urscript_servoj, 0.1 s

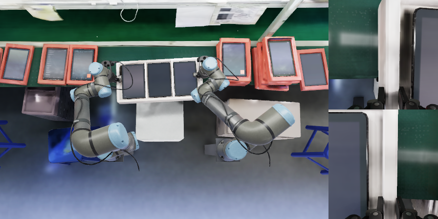R joints -54 -99 -115 -53 89 32, 491 -215 109, 8 1 -100, 6 -100 -1, 19. L joints -71 -91 -124 -56 78 14, 466 357 104, 7 -21 -98, 6 -98 21, 21. Camera 10 14 1652, 16 1 -99, 0 -100 -2
servoj([-0.9416, -1.7242, -2.0103, -0.9179, 1.5536, 0.5638]) # right
rq_move(201) # right
servoj([-1.2477, -1.5963, -2.1568, -0.9786, 1.3687, 0.2526]) # left
rq_move(193) # left

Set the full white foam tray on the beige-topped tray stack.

servoj([-0.9253, -1.6921, -2.0511, -0.9099, 1.5520, 0.5857]) # right
rq_move(254) # right
servoj([-1.2417, -1.5641, -2.1920, -0.9797, 1.3699, 0.2585]) # left
rq_move(255) # left
